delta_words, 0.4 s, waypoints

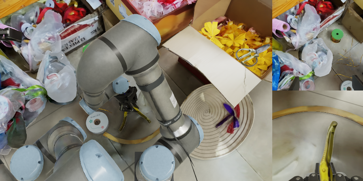R -28 1156 460, 50 82 -28, -49 0 -87, 20. L -445 602 493, 1 89 45, 100 -1 -2, 88. Camera 1198, -2 90 44, 100 2 0

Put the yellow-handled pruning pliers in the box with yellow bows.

R left 4 up 32 away 1 tipaway 0 close 20
